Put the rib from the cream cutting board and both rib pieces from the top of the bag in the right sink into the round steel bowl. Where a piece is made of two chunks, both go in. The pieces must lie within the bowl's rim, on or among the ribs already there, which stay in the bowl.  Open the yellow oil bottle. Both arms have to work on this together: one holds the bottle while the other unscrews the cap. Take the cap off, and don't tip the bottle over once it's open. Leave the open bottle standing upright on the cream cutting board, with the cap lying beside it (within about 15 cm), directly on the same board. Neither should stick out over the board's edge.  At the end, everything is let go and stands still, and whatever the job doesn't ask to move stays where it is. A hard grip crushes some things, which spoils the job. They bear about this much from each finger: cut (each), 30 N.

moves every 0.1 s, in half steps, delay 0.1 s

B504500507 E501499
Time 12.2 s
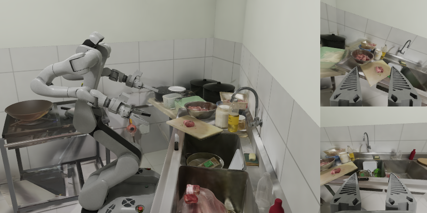C520 R486664639592539496495502400119e328618669 L497659766593535492504469405119e333618762 E500542

B509500512
B513500517
B517500519
B519501520
B520501520
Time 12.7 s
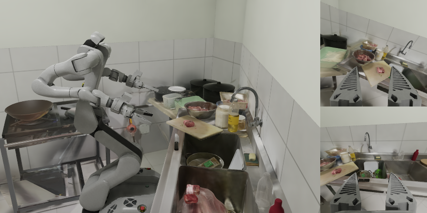C520 R492664640592539499498502400119e331618665 L498659768593535496507469405119e333618759 E500542

B520501520
B520501520
B520501520
B520502519
B520502519
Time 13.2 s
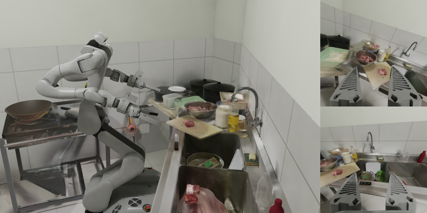C520 R500664643592539504503502400119e339618660 L500659770594535500512469406119e337618753 E500542

B520502519
B520502520
B520502520
B520502520
B520502520
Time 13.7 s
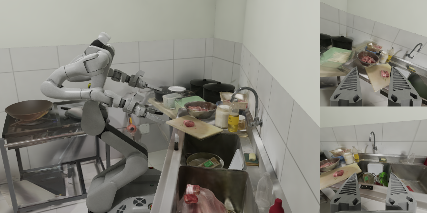C520 R509664646592539508508502400119e347618655 L502659773593535505517469406119e340618748 E500542

B520502520
B520501520
B520501520
B520501520
B520502519
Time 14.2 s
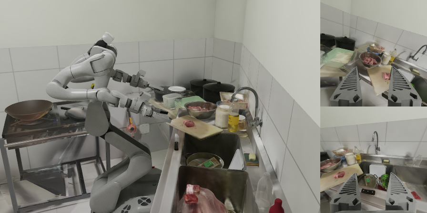C520 R518664650591539513513502401119e355618651 L504659776593535510522469407119e344618743 E500542

B520502519
B520502519
B521502520
B521502520
B521501520
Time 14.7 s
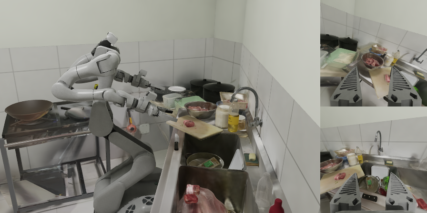C520 R526664654591539517518502402119e364618647 L507659780592535514526469409119e347618739 E500542

B520501520
B520501520
B520502520
B520502520
B520502520
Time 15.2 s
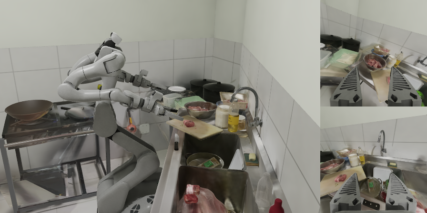C520 R534664658590539522523502403119e372618643 L508659783592535519531469410119e352618734 E500542

B520501519
B520501519
B520501519
B521501520
B521502520
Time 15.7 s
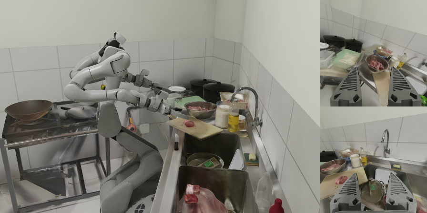C520 R542664663588539526528502404119e381618640 L510659787591535523535469412119e356618730 E500542

B521502520
B521502520
B516501514
B511501508
B507501504
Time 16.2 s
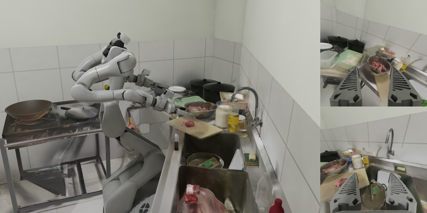C520 R549664668587539530532502405119e389618638 L512659790590535527539469413119e360618727 E500542

hold
hold
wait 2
R500506487497496503500 L506504494503506503500
R500512475494494506500 L512508487505514504500
R501524450489486513500 L526516472510528507500e491538594
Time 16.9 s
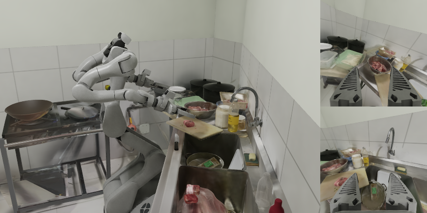C520 R549666665586542531534500406119e393621633 L513660789590536525536472411119e361621733 E500542

R503534432486480519500 L536524461513538512500e497552627
R505542413482474524500 L548532448518552516495
R504548403479470527500e600552366 L555532440520560517495
R508550397477470526500e605516349 L558530443522560517500
R506552397475468526500 L557530445524560518500
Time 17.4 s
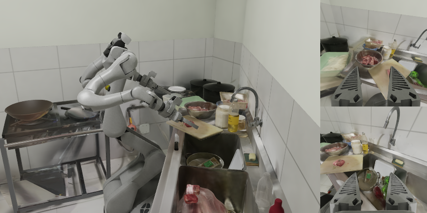C520 R549677640566564538554494416119e410630612 L523669777587548491497487401114e369632767 E500542

R505552392474468528500 L556530449526560519500
R504554390476468530500 L553530452526560517500
R503556385474468529500 L554530454524560516494e643446676
R504554384473468527500 L553532458526558519494
R503554385472468527493 L556530470528558517495
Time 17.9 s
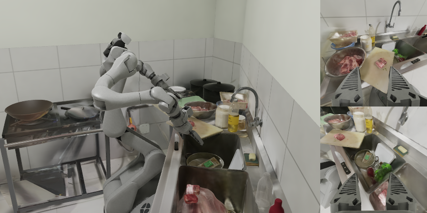C520 R548691612536586537577495436119e435619585 L534679760563566459446499416107e401629807 E500542

R503556385472466527493 L560522475527558515500
R503564392471462524484 L569512482528556511500
R503572398470458522488e602444478 L578508485529556509500e699424534
R504568415472460516495e588452488 L582500486527554509500e690440508
R500568429473462512500 L581496484525552508500e682444489
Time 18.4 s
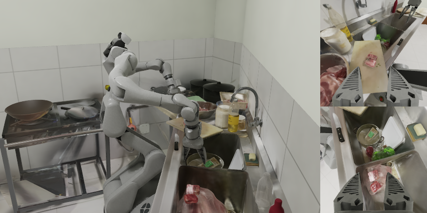C520 R549708585508597521594499465099e457607576 L541691748527582449413498451106e441613823 E500542

R503548453481472507500 L573482488518538502500e638450483
R508528469489480503500 L563470493511522497500
R505514485493490502500 L532482498505510497500
R504504495 L517488499
R503500497 L508496502
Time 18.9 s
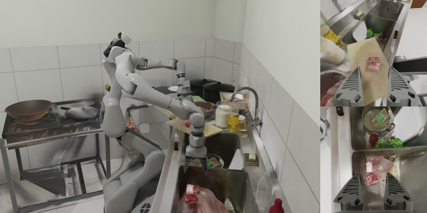C520 R549715578502599512598500480099e466604576 L550690746515587453405500470106e463606821 E500542

R501500496 L506498502
L504498501
L503498503
L503498503
hold
hold
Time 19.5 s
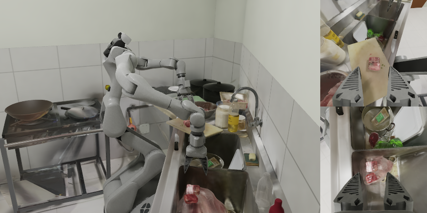C520 R549715578502599512598500480099e466604576 L551690746515587453405500469106e463606821 E500542

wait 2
R499512502502498501500 L501510496500500500495
R499524504502494501500 L502520492500500500495
R500544513503490499500 L503538484500500500494
R503560518503488497500 L505552478e516508490
R504576520503486499500 L504562474e519510487
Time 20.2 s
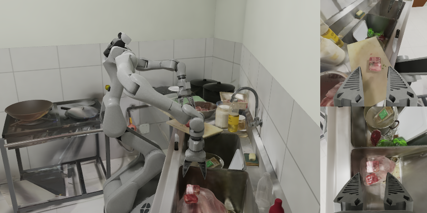C520 R546725578501599512599501485099e469605577 L552697744515587453405500469097e465609819 E500542

R508582521503486499500 L510554474
R519570519503488497500e544520512 L509554471
R534554517502490494500e525546512 L505556472
R552538529505496491495 L504544476499502502495
R550530533506498489495 L502534480499502502495
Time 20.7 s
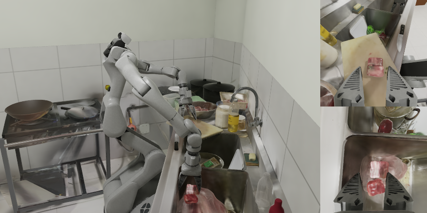C520 R542745579497599511600504494098e475609580 L554710738515587453405500470095e469613816 E500542

R543512529505500491494e490556518 L503522484500500500494
R525506514503500497494e486550517 L502516488500500500494
R501510511504504501495 L498512493500500500494
R504502508503502499494 L497506497500500500494
R503498503501500498494 L496504499500500500494
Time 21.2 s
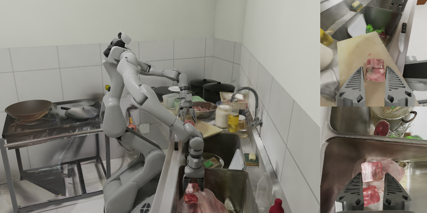C520 R547748583500599513600500494086e475618582 L555713736515587453405500470082e470615814 E500542

R501500503500500500494 L498502499500500500494
R499500502502502501494 L498504499500500500494
R501500503502502501494 L498504499500500500494
R501498503500500500494 L498502499500500500494
R503498505500500500494 L500502500500500500494
